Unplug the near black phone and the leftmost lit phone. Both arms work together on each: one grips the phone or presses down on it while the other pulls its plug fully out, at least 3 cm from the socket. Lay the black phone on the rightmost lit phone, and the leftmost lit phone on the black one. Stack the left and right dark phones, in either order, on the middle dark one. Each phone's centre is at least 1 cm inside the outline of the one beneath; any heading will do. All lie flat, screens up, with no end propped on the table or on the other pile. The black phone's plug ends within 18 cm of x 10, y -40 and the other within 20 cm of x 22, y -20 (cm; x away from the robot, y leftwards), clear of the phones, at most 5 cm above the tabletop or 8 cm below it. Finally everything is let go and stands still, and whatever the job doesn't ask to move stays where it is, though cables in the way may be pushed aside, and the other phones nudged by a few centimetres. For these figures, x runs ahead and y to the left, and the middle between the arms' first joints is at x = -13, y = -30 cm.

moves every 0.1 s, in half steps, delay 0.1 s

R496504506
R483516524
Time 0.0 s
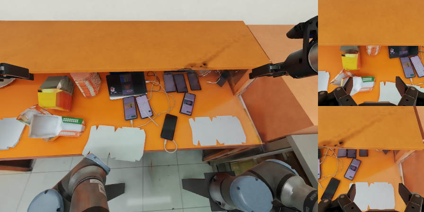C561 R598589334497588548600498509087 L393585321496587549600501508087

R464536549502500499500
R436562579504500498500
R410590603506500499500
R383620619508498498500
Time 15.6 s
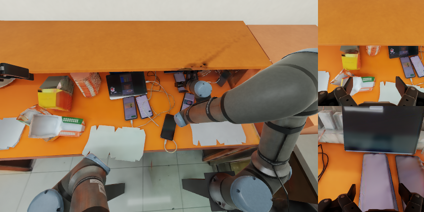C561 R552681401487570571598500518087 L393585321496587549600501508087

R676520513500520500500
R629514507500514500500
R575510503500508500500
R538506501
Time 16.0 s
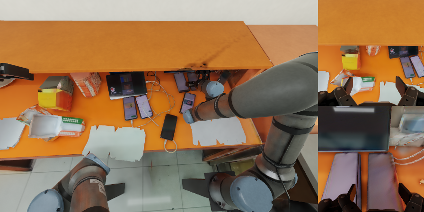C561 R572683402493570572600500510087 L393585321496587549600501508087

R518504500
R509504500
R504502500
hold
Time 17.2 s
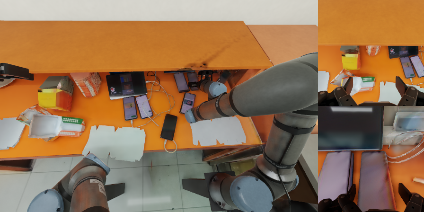C561 R575685403494570572600500509087 L393585321496587549600501508087

R498528519
R500526518
R502522517
R504520516
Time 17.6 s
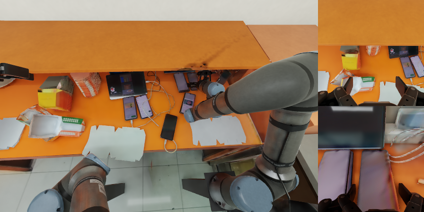C561 R575688405493570571600500509087 L393585321496587549600501508087

R504514512
R503510510
R504506507
R503504505
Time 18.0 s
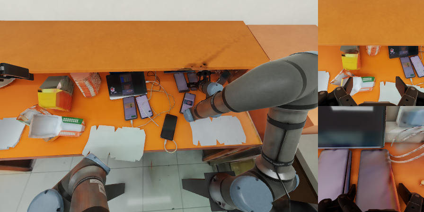C561 R575690406493570571600500510087 L393585321496587549600501508087

R502500504500500500479
R501498502500500500479
R501494502500500500479
R501494502
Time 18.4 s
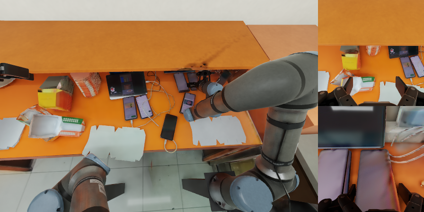C561 R575690407493570571600500510083 L393585321496587549600501508087

R501490502500500500486
R501486502500500500486
R501478502501500502486
R501470502
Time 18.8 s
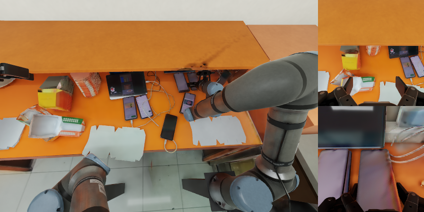C561 R575690407493570571600500510080 L393585321496587549600501508087

R500466500
R500462500
R493464499
R486466498
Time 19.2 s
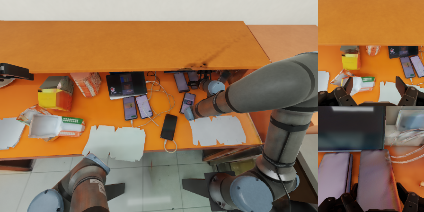C561 R575686407493570571600500510080 L393585321496587549600501508087

R487474500
R488482499
R494488501
R496494500
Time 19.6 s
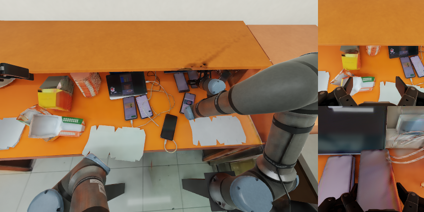C561 R573683407493570571600500510080 L393585321496587549600501508087

R498496501
R498496501
hold
hold
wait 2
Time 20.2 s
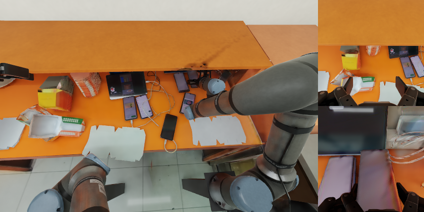C561 R573683407493570571600500510080 L393585321496587549600501508087

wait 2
R490500498
R480500496502498499490
R468500494
R461500493500496500490
R458500492500494500490
R455502491
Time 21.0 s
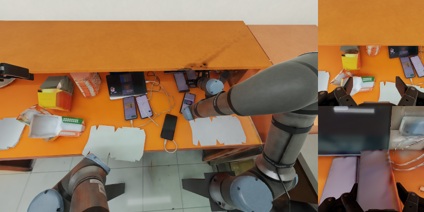C561 R570682406492569572599500510080 L393585321496587549600501508087

R455502491
R455502491499494498490
R455500491
R455500491500494500490
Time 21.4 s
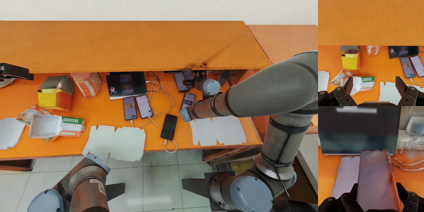C561 R564682405491569571599500513080 L393585321496587549600501508087

R454500489
R454500489500494500490
R454500489
R455500491500494500490
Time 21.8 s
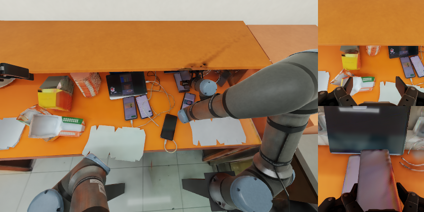C561 R559682404489569571599500515080 L393585321496587549600501508087

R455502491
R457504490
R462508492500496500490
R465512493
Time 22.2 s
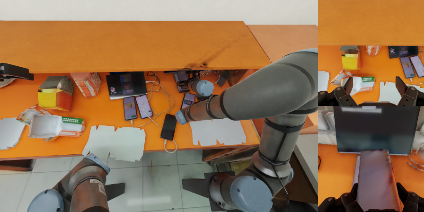C561 R554682403488569571599500517080 L393585321496587549600501508087

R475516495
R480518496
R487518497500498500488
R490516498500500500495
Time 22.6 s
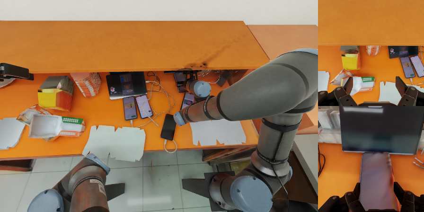C561 R550683403487569571598500518068 L393585321496587549600501508087

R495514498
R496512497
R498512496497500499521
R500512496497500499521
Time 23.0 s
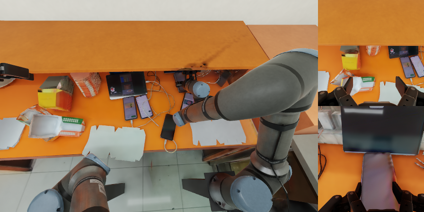C561 R549683403487568572598500518066 L393585321496587549600501508087

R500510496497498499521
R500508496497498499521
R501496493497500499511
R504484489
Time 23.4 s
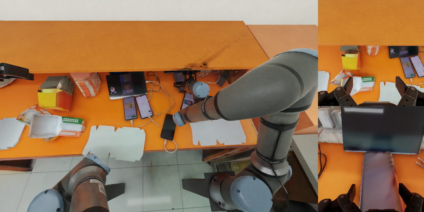C561 R549684403487569571598500518087 L393585321496587549600501508087

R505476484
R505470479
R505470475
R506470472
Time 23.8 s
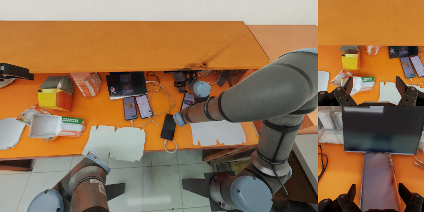C561 R550682401487569571598500518087 L393585321496587549600501508087

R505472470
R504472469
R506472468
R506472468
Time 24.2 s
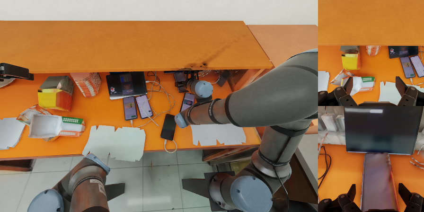C561 R550678398487569571598500518087 L393585321496587549600501508087

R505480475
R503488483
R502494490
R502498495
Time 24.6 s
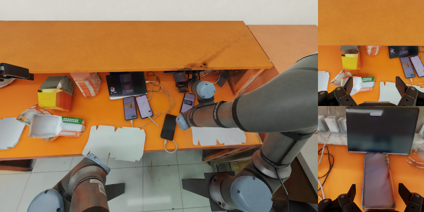C561 R551675395487569571598500518087 L393585321496587549600501508087

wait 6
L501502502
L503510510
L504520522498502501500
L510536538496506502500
